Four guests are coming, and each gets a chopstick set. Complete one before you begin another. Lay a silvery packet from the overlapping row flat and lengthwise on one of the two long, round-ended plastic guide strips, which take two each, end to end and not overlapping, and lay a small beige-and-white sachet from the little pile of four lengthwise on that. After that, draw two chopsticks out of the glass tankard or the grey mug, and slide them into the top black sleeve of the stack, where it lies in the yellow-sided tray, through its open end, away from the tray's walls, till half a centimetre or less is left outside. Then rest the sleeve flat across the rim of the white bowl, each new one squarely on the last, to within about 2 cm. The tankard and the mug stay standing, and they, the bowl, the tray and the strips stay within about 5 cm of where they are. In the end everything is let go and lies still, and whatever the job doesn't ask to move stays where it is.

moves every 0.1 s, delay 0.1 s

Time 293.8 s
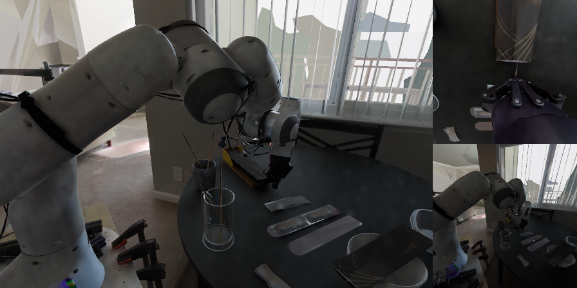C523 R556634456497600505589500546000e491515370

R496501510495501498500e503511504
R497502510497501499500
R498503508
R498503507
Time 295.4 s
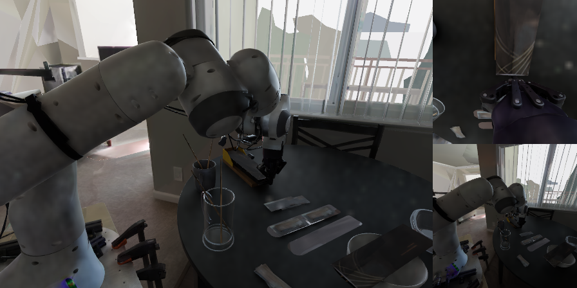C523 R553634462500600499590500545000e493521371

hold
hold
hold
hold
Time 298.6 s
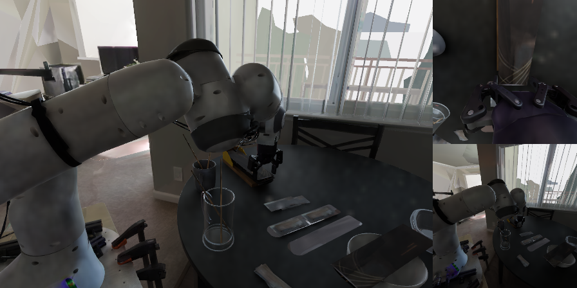C523 R548633469500600500590500544089e495527370

R498501500
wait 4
R500499500499500499460
R500499500499500499460
R500499500500500499460
R500499500500500500460
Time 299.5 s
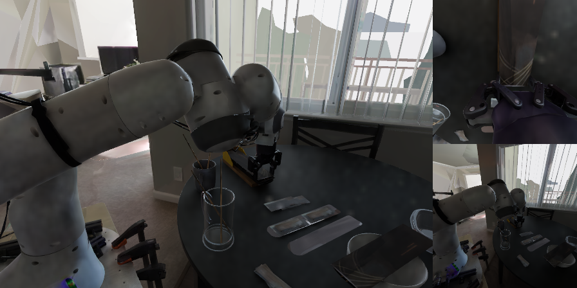C523 R548633469500600500590500544078e495527370

R500499499500500500460
R500499499500500500460
R501488498
R502476496
R503454493
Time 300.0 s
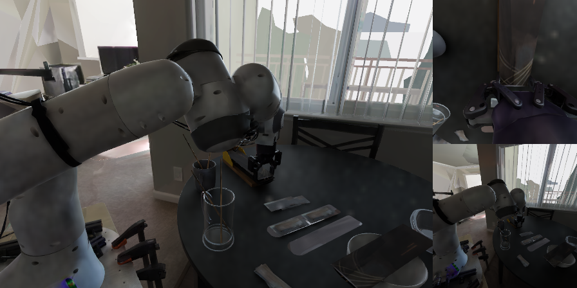C523 R548632469500600500590500544078e494526369

R503435488
R498430479500507501490
R492432470500514502490
R484442460499520502490
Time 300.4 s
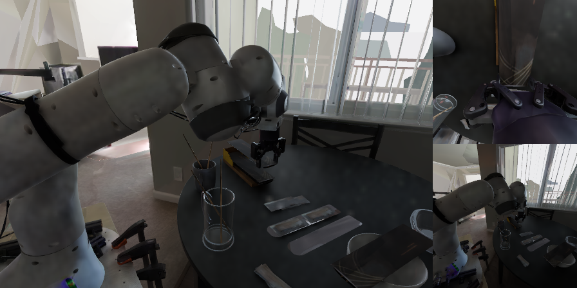C523 R550616468502600501591498541078e493519366

R477450453499524502490
R473456449499526502490e478449453
R471459447499527502490e471446455
R470460446500528502490
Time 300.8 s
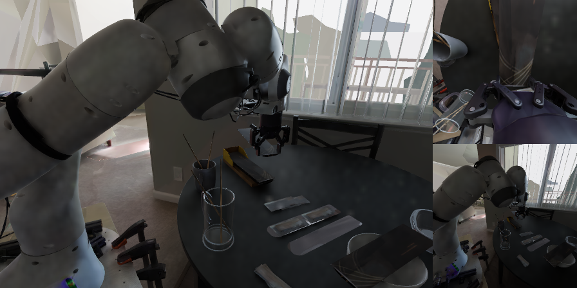C523 R547601458501600500598499518078e489506356

R469461446500528501490
R470461447500528500490
R470462448500528500490e436433482
R471463449501528500490e421428498
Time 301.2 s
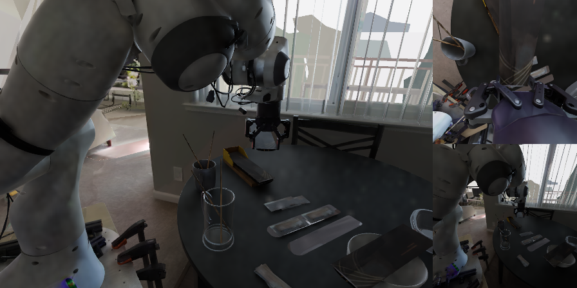C523 R540589443499600500600501490078e479492345

R473463447500529499490
R477463444498529497490
R479465441497529496490e394441535
R483472442497528496490e402454537
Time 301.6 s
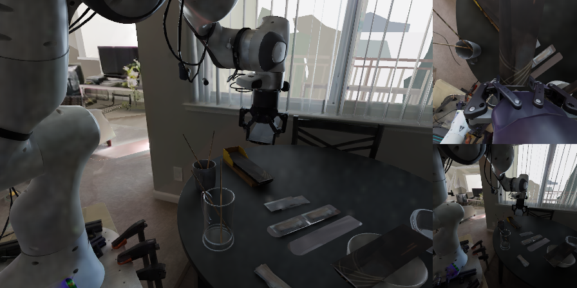C523 R533577431497600503593504464078e460475343

R488479442496526496490
R493489449496521497490e442481518
R496493449498522498490e453488513
R499491449501524499490e457491511
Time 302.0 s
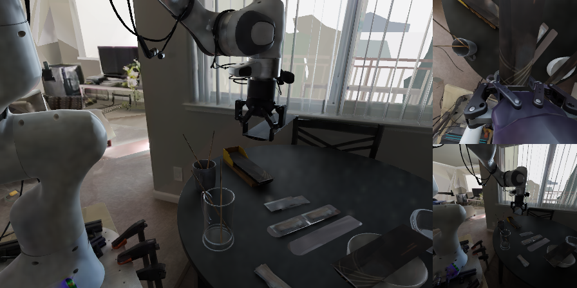C523 R529570417500600498583499444078e439465348

R500489453503523499490e461493510
R504491447504526500490e462494513
R506493440503530500490e462495520
R507496440503530500490e465496525
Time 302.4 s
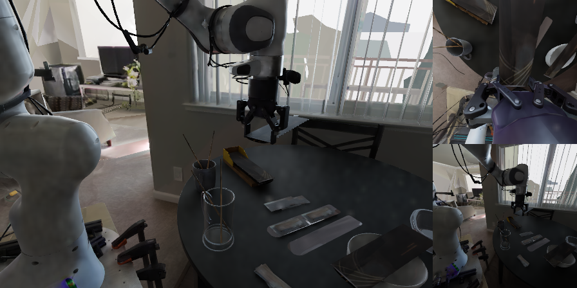C523 R529568409501600498576498435078e432464350

R512502433503533500490e470498532
R517508427502536500490e476500540
R518511428502536500490e481502543
R524518425502533500490e494502536
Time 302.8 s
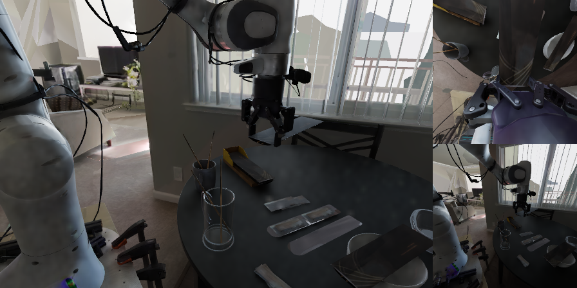C523 R531566401501600499567499426078e428463352

R521519433501529500490e496503533
R526525430501525500490e508503523
R530530428501521500490e518503512
R526527440501517500490e518503508
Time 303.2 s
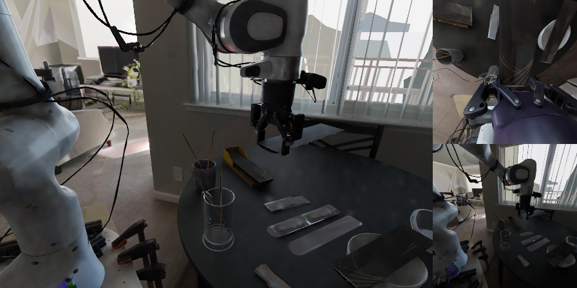C523 R535567391500600499556499417078e427463355

R523523453502513500490e518503503
R525522464503508499490
R529521472504504498490
R533521474503501498490
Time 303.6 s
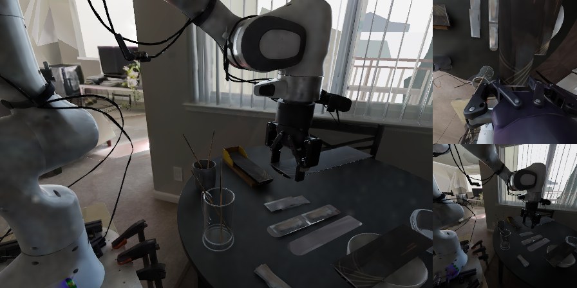C523 R540575376499600498545499411078e432464356

R529516480502499498490
R532517480
R535518478
R538521474
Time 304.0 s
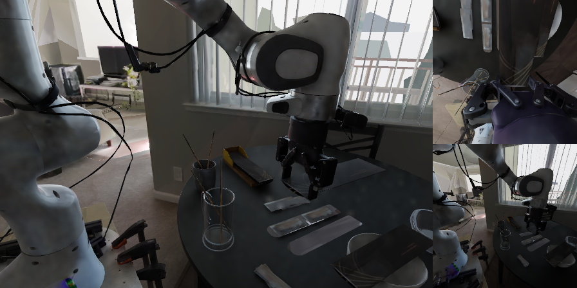C523 R546582369499600499545499411078e440466350

R533517480
R534519480
R536520479
R539523475
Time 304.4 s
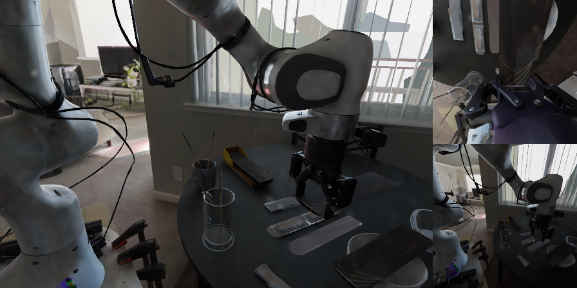C523 R553589362498600499545500411078e449469345

R534518480e529515493
R534521479e530516495
R535522479
R537524478501499497490
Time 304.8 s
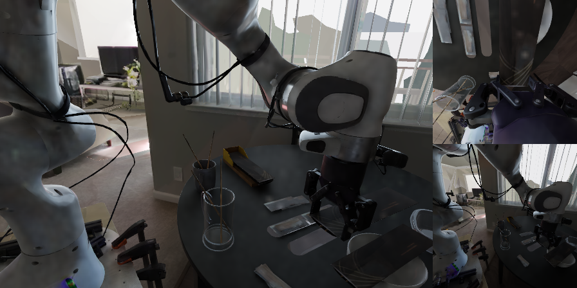C523 R560596355498600499544500410078e457473342

R533519480501498497490
R530524481501498498490
R527525484501498498490e526518504
R525525486501497498490e524517508
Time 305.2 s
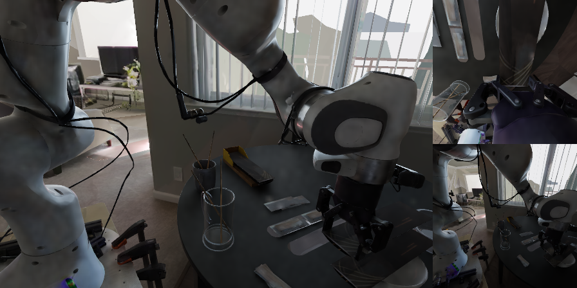C523 R566604350498600499543500410078e464478340

R523523490501497497490
R520516494501498497490
R517512496502498497490
R514509497502499498490
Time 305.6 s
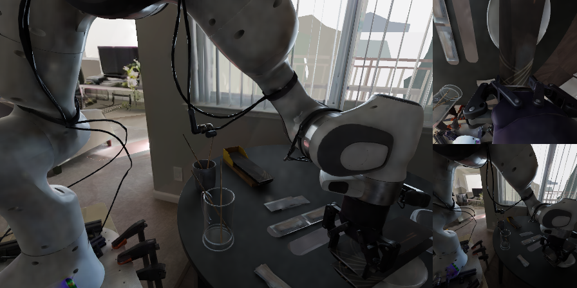C523 R569612347498600498544499410078e470482342

R513507497502499498490e508506512
R512506498502499497490e508505515
R512505500502498497490
R511505501502498497490
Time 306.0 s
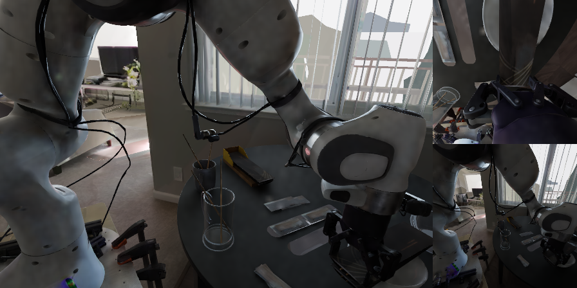C523 R570616346498600499543500410078e473484344

R510505499502498497490
R510503497502499497490
R510500497502499498490e503503507
R509499497e503502507
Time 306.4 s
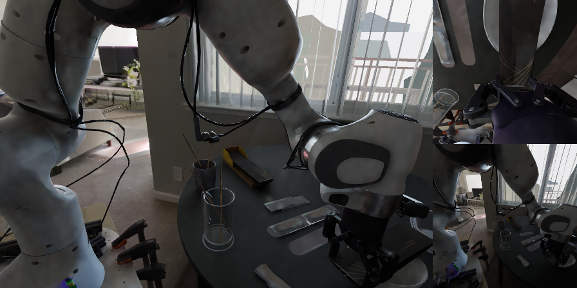C523 R570618347499600499544499410078e474485346

R508498498
R508498498
R508498498
R507498498
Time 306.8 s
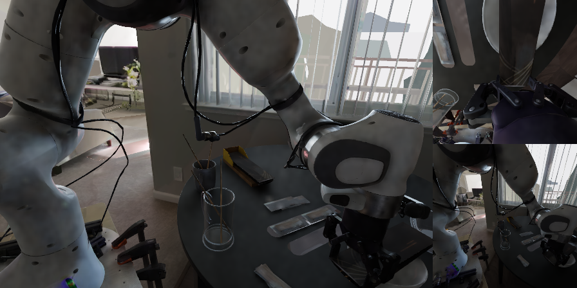C523 R571618347499600499544500410078e474485347

R506498499
R504499500
R502499501
hold
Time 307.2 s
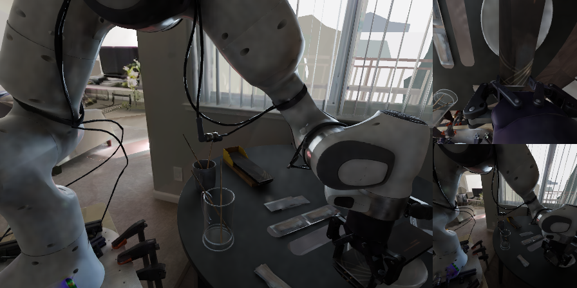C523 R572618346500600500545500411078e474486347

hold
hold
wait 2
R499500500500500499514
R499499500500500500511
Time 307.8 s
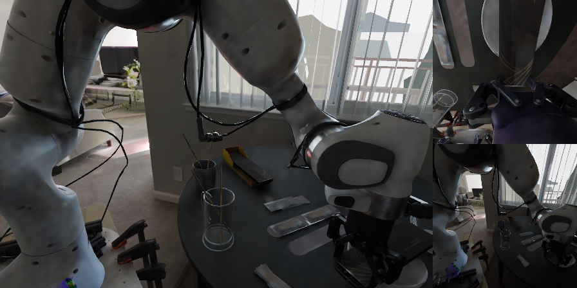C523 R573617346500600500545500411078e474486347

R498499500500500500511
R498499500500500500506
R498489500e494494510
R498478500e489490512
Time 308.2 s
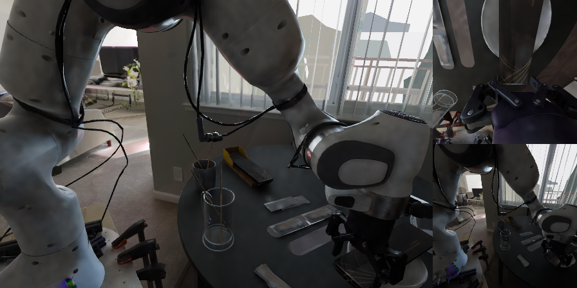C523 R573617346500600500545500411089e474485348

R496471506500491500500
R494467514499483501500
R489472521500476502500
R485478525499473502500
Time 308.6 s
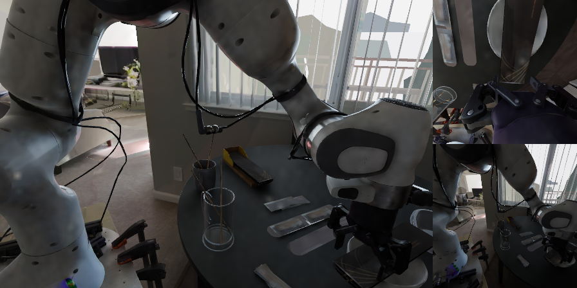C523 R574612348502600500553499415089e472484350

R483486528499472502500
R481491529499471503500
R481493528498471503500
R482494527498471502500
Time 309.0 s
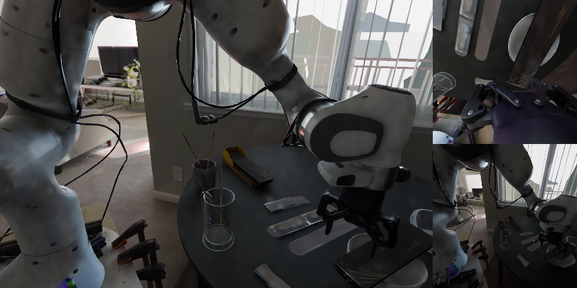C523 R573608357502600502574500433089e470481352

R482494526497471502500
R483495526497470501500
R483495526497470501500
R484496526498470501500
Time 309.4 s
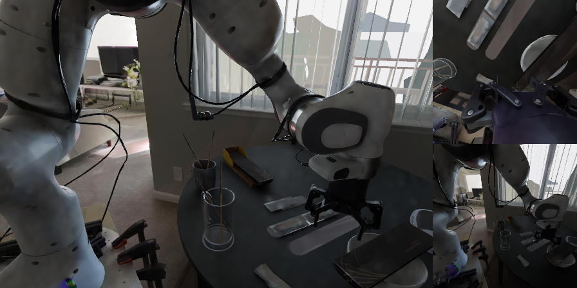C523 R569608367501600502590500456089e468481353

R485497526498471500500
R486498525498471500500
R487499525497471500500
R488499525497470499500
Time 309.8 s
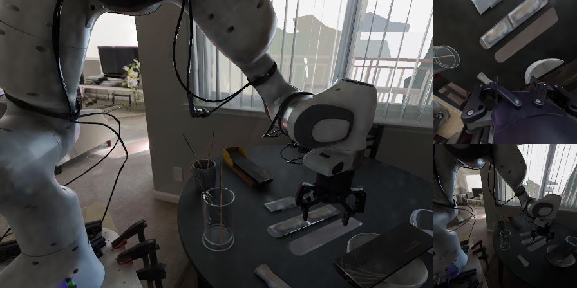C523 R566609376500600502599501484089e468480354

R489500525498470499500
R489501525498470499500
R489502525498470499500e497498508
R490503525498471499500e498499509
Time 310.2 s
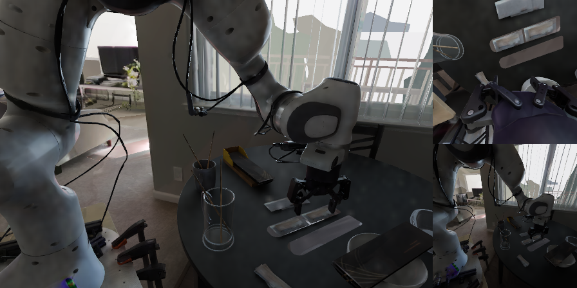C523 R563610385500600502599500513089e468480356

R491505526498471499500
R491506525498471499500
R492508525498470499500
R493509525498470499500
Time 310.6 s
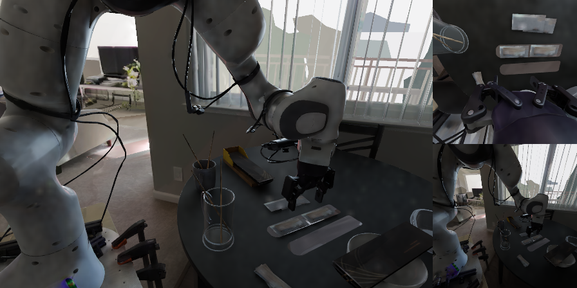C523 R560611394500600502591500541089e467480359

R494510525498470499500
R494511526498470499500
R495511526498471499500
R496511527498471499500
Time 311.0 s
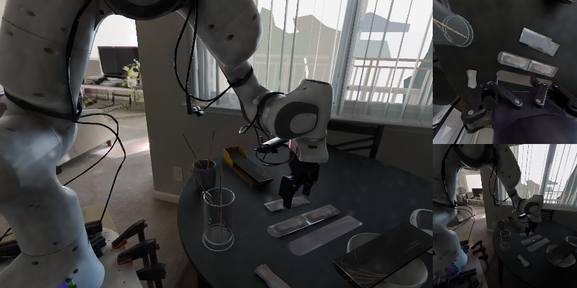C523 R557613402499600501576499565089e468481360

R497511527498471499500
R499511527498470499500
R500512527499470499500
R501513528499470499500
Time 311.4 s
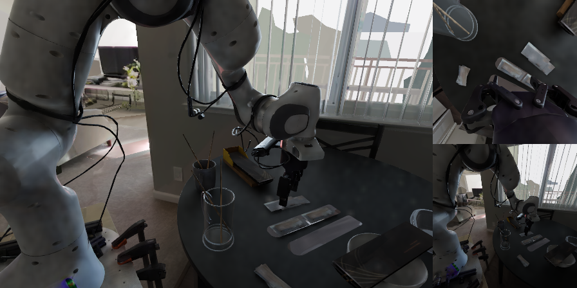C523 R554617410499600501554500584089e470483362

R501513528499470499500
R501514528499471499500
R501514528499471499500
R501514528499471499500
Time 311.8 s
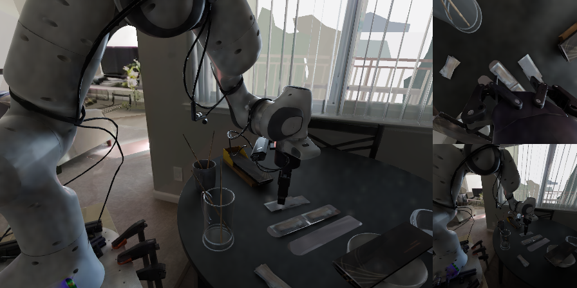C523 R552620419499600501528500596089e473486364

R502515528499470498500
R502516528499470498500
R502518527499470498500
R502518525499471499500
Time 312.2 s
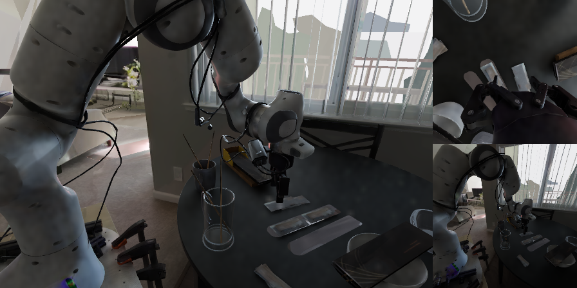C523 R550625427499600500499500600089e476490366

R504514518499479499500e510515509
R506514514499481499500e510515508
R507514511499483498500
R508514509499483498500
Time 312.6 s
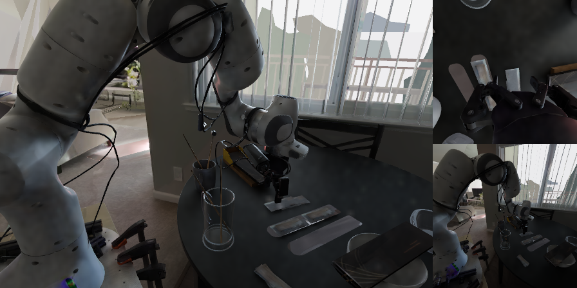C523 R548629432498600501477499597089e479494368

R508512506499486498500
R509511503499491498500
R509510502499494498500
R509510501499496498500
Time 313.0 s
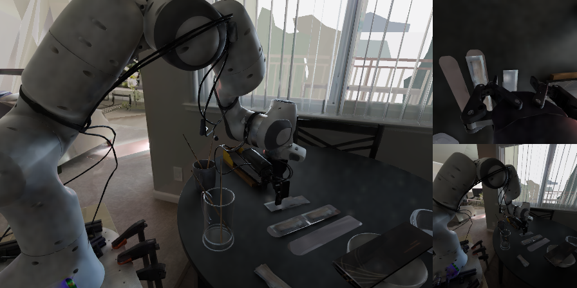C523 R548633434498600501465499594089e481496369

R508510501499497498500
R508510500499498497500
R508508500499498497500
R508505500498499497500
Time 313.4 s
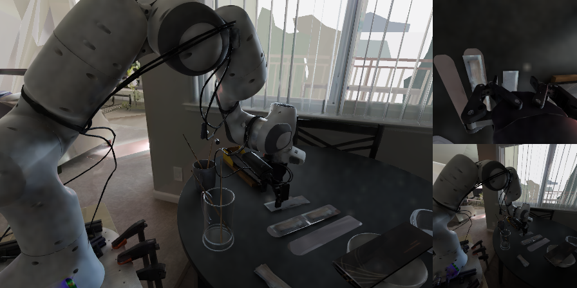C523 R548636434498600501464498593089e482498369

R508502500498499498500
R508500500498499498500
R508499500
R508500499
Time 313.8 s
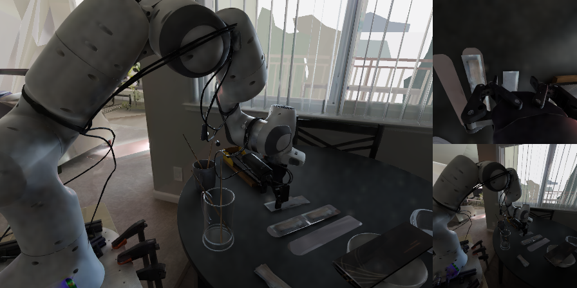C523 R548637434498600501463498593089e482499369

R506500499
R504501499
hold
hold
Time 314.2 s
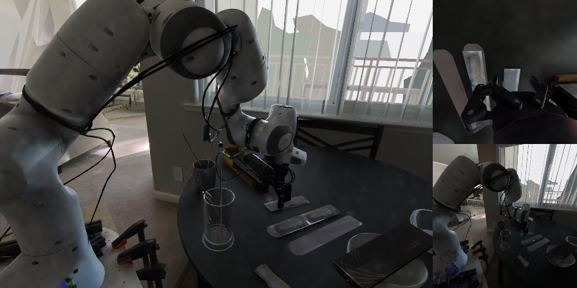C523 R550637434500600500462500592089e483499370

hold
R498499499
R499498499
R499499499
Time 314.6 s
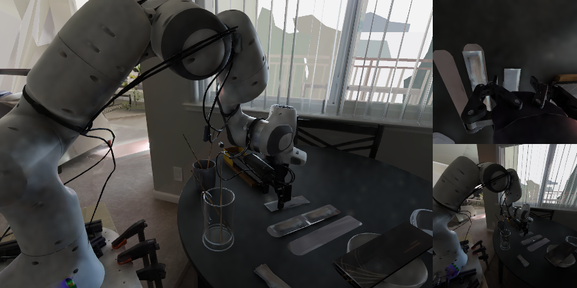C523 R550637434500600500463500593089e483500370

hold
hold
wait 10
R500502499500499500474
R500505499500498500474
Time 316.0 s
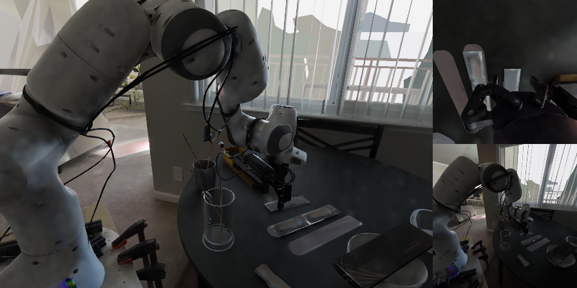C523 R550637434500600499463500593087e483500370

R501508499500498500477
R500511499500498500486
R500513499
R501515500
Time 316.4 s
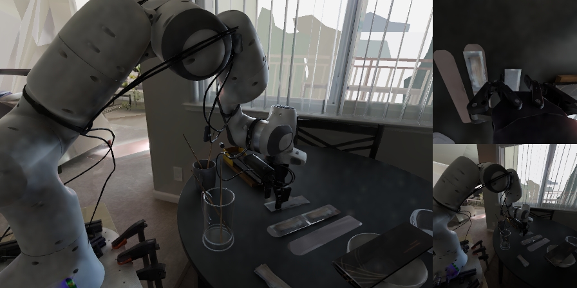C523 R550638434500600499462501593062e483500370

R501512501
R502510503
R503507504
R504506504
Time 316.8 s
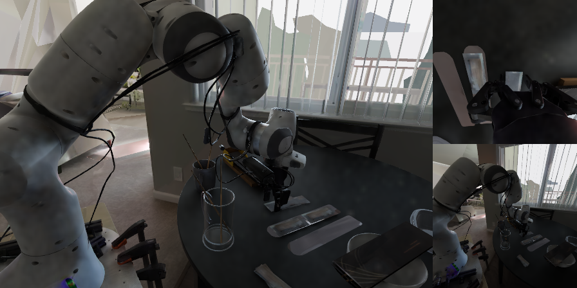C523 R549640433499600498462501592062e484501370

R504506504
R504506504
R504505504
R504504504
R503503503
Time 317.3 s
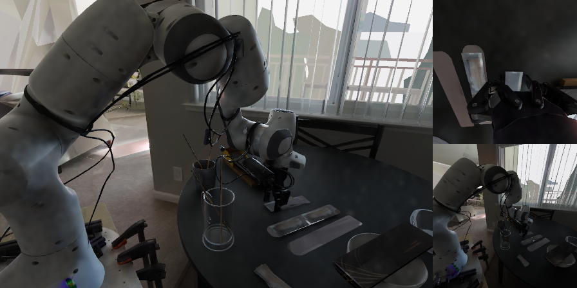C523 R550641433500600499462501592062e484502370

R503501502
hold
hold
hold
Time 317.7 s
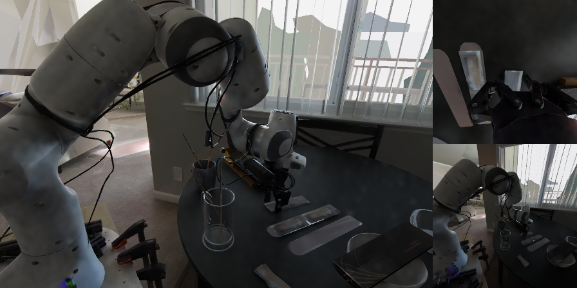C523 R550641434500600499461501592062e484502370

hold
hold
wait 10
R498500499500500500460
R498500499500500500460
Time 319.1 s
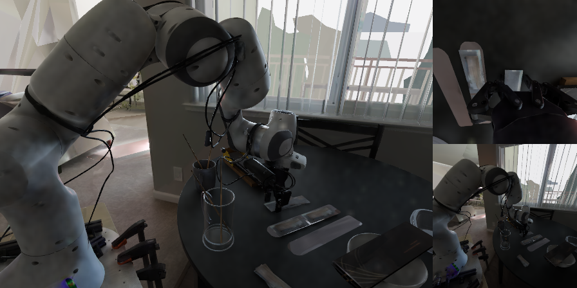C523 R551641434500600499461501592060e484502370

R498500499500500500460
R498500499500500500460
R498500499500500500460
R498500499500500500460
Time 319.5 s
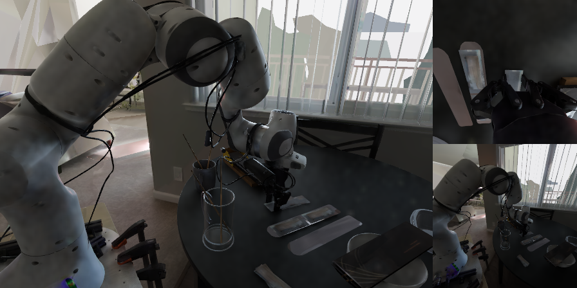C523 R551641434500600499461501592045e484502370

R498500499500500500460
hold
hold
hold
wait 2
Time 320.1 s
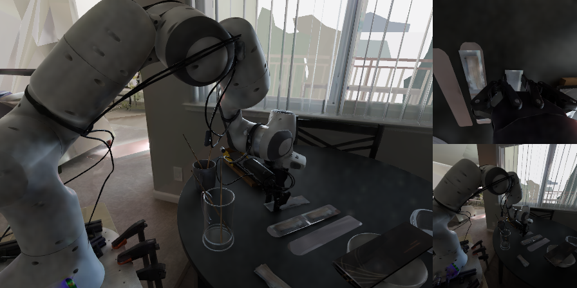C523 R550641434500600499461501592045e484502370

R500492500
R501483500
R504472487
R507463474500499500490
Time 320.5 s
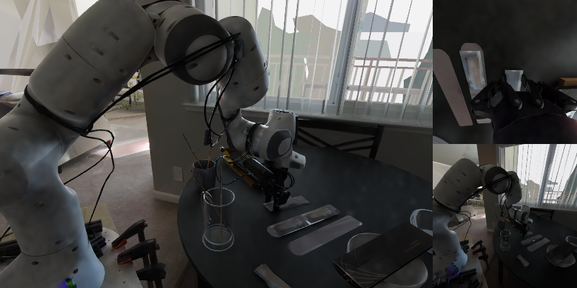C523 R550640434501600499461501592045e484501370

R507466460
R507472452500498502490
R505479449500498503490
R501486466501498503490
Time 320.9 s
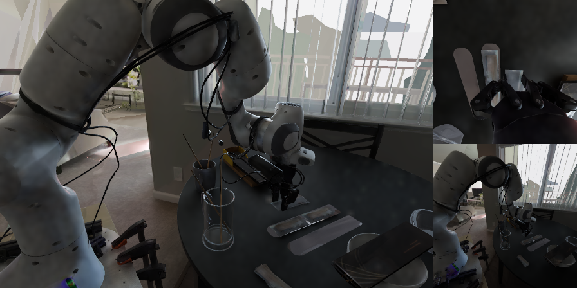C523 R554633423503600499460502591045e481495365

R500490468501498503490
R501491469501498502490
R504491463
R504491473
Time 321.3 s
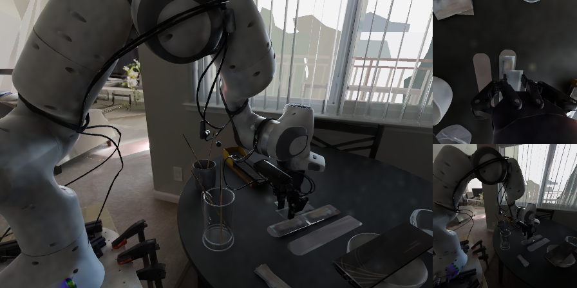C523 R556631411501600498458502591045e480493359

R506493470502499501490
R507495469502498501490
R509496465502498501490
R508496473503498500490
